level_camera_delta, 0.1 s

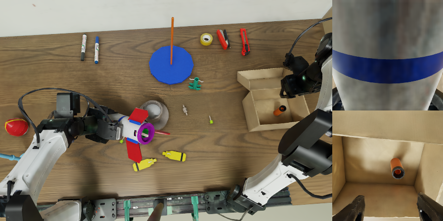R 417 671 306, 2 100 4, 98 -3 21, 49. L -191 738 223, 52 79 32, -15 45 -88, 69. Camera 835, 0 94 34, 100 0 0

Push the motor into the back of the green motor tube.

R517522490494499502499 L500500500500500500459
